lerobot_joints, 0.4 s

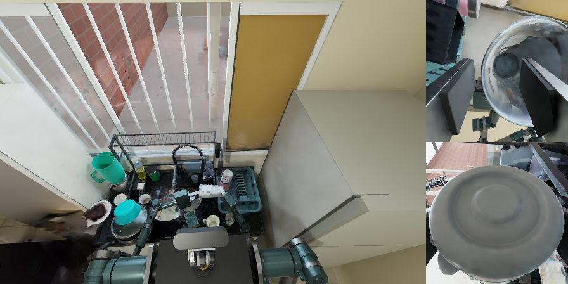R joints -119 94 75 -109 89 15 -13, 454 -110 385, 88 48 -8, -6 -6 -100, 74. L joints -89 -96 104 -86 -90 61 -5, 460 45 344, 26 -96 6, 17 11 98, 34. Camera -73 -21 1544, 65 -4 -76, -6 -100 1
{"right_j1.pos": -118.6, "right_j2.pos": 93.7, "right_j3.pos": 74.5, "right_j4.pos": -109.4, "right_j5.pos": 89.3, "right_j6.pos": 15.2, "right_j7.pos": -12.7, "right_grip.pos": 92, "left_j1.pos": -88.9, "left_j2.pos": -96.2, "left_j3.pos": 104.0, "left_j4.pos": -85.9, "left_j5.pos": -89.7, "left_j6.pos": 61.2, "left_j7.pos": -5.1, "left_grip.pos": 43}

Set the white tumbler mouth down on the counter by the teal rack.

{"right_j1.pos": -118.4, "right_j2.pos": 91.5, "right_j3.pos": 74.8, "right_j4.pos": -110.8, "right_j5.pos": 89.1, "right_j6.pos": 15.0, "right_j7.pos": -9.7, "right_grip.pos": 40, "left_j1.pos": -89.0, "left_j2.pos": -94.2, "left_j3.pos": 104.7, "left_j4.pos": -87.0, "left_j5.pos": -91.0, "left_j6.pos": 60.8, "left_j7.pos": -5.8, "left_grip.pos": 94}
